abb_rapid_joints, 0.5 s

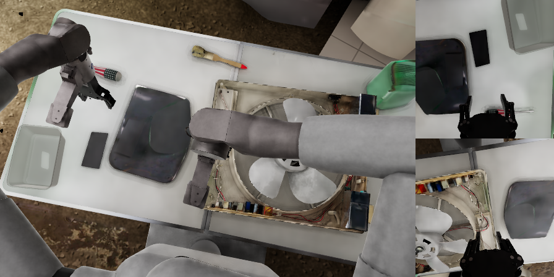R joints 107 3 -123 -99 14 4 57, 311 37 144, 6 -1 -100, 14 99 0, 37. L joints -100 50 133 -73 51 -67 -17, 397 379 91, -17 2 -98, 11 99 0, 70. Camera 159 20 1019, 20 4 -98, 19 -98 0
T_ROB_R: MoveAbsJ [107.1,2.6,-123.0,-99.3,14.2,3.9,57.4], vmax, fine, tool0;
T_ROB_R: g_MoveTo 36.9;
T_ROB_L: MoveAbsJ [-100.1,50.0,132.8,-73.3,50.8,-67.3,-17.4], vmax, fine, tool0;
T_ROB_L: g_MoveTo 70.2;

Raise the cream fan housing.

T_ROB_R: MoveAbsJ [102.4,0.3,-122.1,-96.6,7.2,0.3,58.4], vmax, fine, tool0;
T_ROB_R: g_MoveTo 36.2;
T_ROB_L: g_MoveTo 70.1;
